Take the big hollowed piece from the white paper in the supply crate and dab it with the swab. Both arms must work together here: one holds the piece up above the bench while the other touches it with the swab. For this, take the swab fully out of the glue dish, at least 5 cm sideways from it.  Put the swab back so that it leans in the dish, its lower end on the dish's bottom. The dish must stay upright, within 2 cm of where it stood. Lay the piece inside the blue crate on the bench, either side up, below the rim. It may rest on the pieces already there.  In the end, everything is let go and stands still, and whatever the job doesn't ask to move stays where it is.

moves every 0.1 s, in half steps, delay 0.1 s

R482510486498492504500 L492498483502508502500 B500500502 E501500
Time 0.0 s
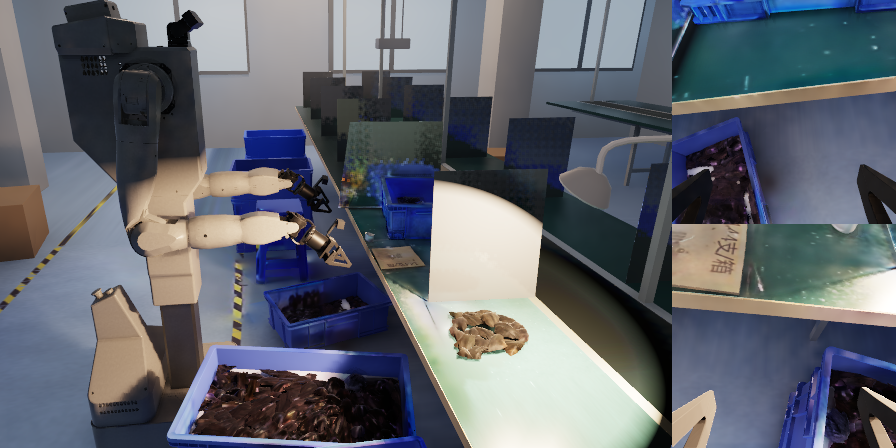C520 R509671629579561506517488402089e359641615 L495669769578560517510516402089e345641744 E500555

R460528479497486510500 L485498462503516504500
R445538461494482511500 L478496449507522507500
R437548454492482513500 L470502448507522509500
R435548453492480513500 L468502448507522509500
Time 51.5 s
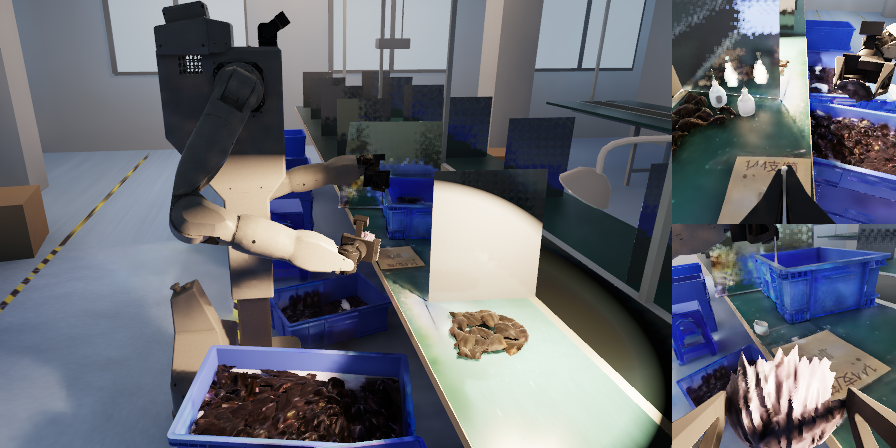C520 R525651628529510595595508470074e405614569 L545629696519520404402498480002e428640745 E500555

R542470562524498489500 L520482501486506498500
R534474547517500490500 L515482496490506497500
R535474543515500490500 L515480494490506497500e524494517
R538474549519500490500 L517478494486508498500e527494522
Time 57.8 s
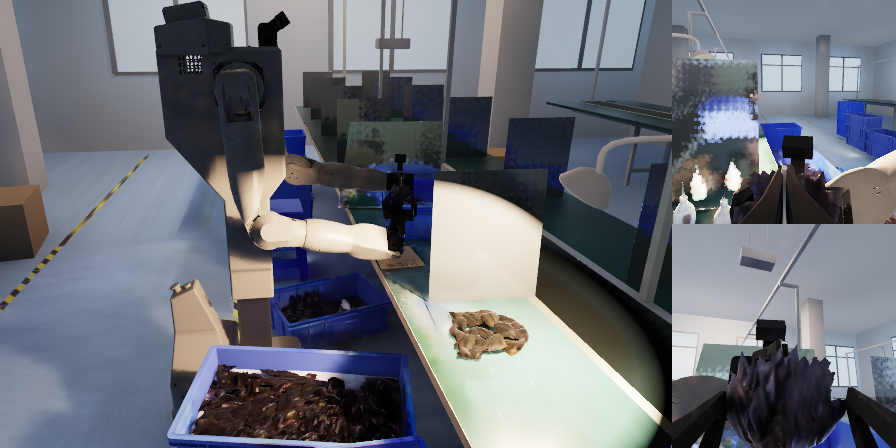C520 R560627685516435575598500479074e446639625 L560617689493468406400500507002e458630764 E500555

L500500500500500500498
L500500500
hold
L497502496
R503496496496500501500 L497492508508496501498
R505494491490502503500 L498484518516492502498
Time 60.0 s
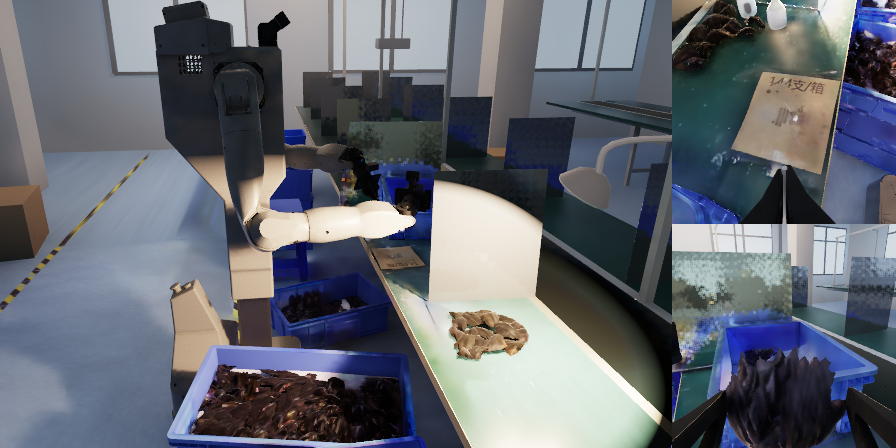C520 R571623674528493596596501472074e450631596 L540643705539558429410509458002e428623802 E500555

R529494492477504505500 L467556508533484506498
R529496494477504505500 L477554505533484506498
R527496495477502505500 L494550503532484504498
R527494493479502505500 L503542496528488504498
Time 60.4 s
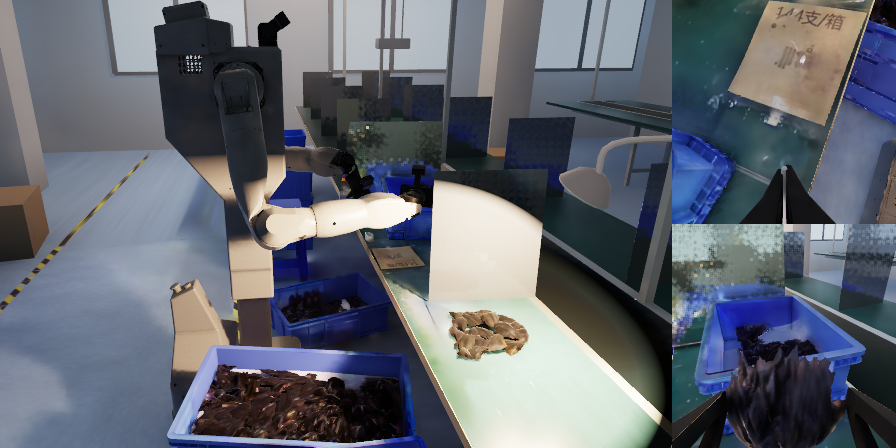C520 R576623674529509595596501471074e455628592 L534656709544576451415517450002e425624801 E500555

R523492493485502504500 L507530493520490503498
R519494492490502503500 L518518500516490500498
R513498494490502501500 L516518500512492500498
R511496495492502503500e511498495 L507514495510494503498e435578350
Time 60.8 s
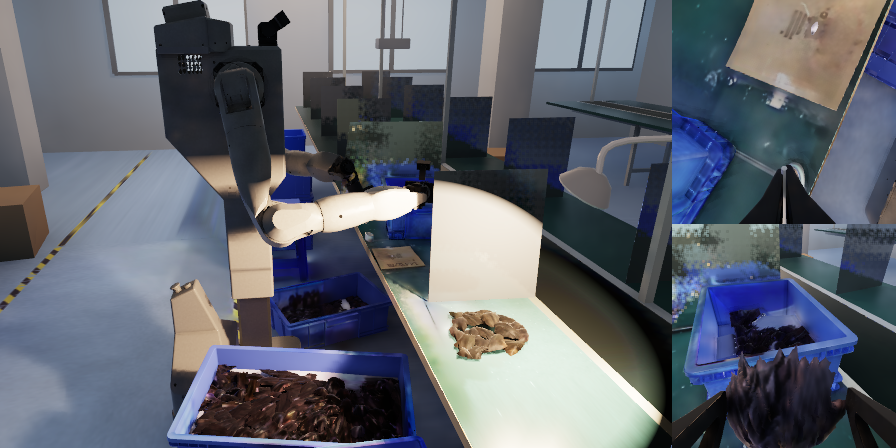C520 R579622674529517594595500470074e460625590 L535662708546581464418524448002e427626797 E500555

R513494492494504503500e513506496 L494518483507494507498e438578357
R513498494494502499500 L483528474505496509498e452562377
R511504493494502501500 L491526479505494507498e465542401
R511502491494502501500 L500520486506494503498
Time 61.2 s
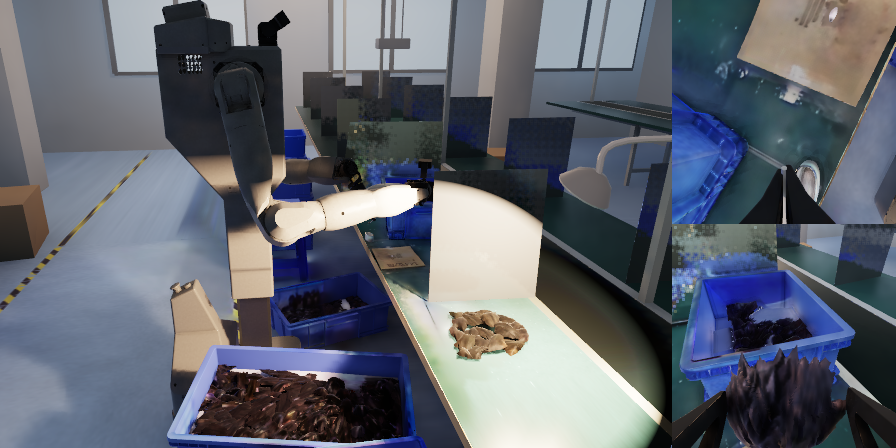C520 R580622674530523593595500469074e461624589 L539663709547584474420529447002e420635777 E500555

R509502495 L498518488504498503498
R507502495 L498510498e490510470
R505504495 L500504500e491510475
R505506495 L499502492
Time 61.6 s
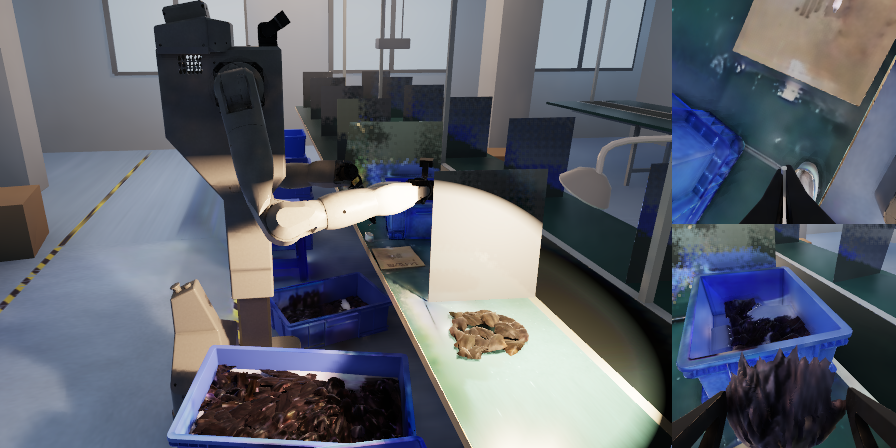C520 R581622673530524592595500469074e462623589 L540665709548585478421530446002e418638769 E500555

R505506495 L489508489
R503504496 L491508493
R503502496 L496506499
hold
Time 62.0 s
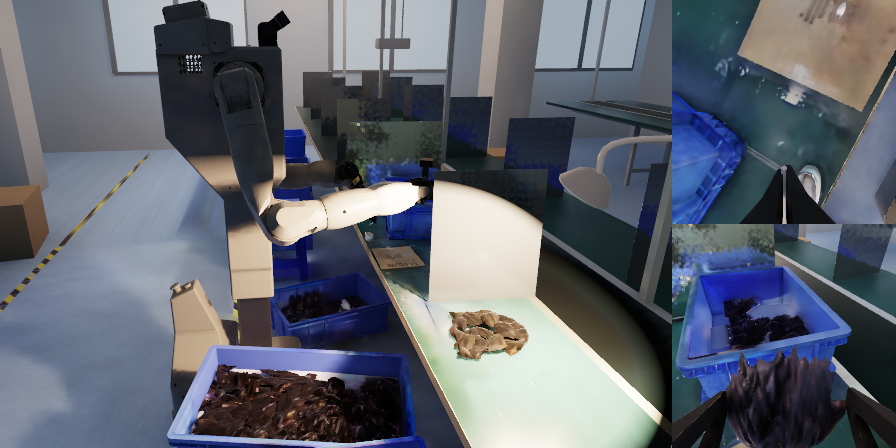C520 R581622673530525592595500469074e462623589 L540665708548585477421530446002e418638767 E500555

hold
hold
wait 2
L501512496
L501522494500498502498
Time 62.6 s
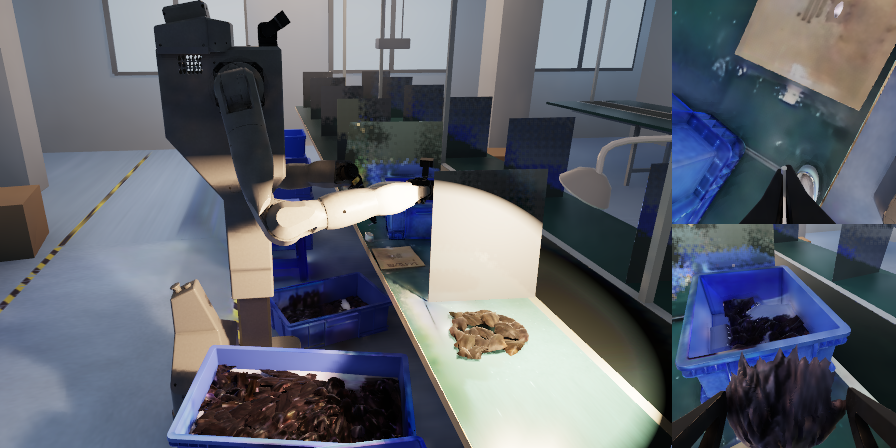C520 R581622673530525592595499469074e463623589 L539665708547585477421529446002e417639766 E500555

L501534492e479514445
L504536488e475516428
L498534486
L492532487
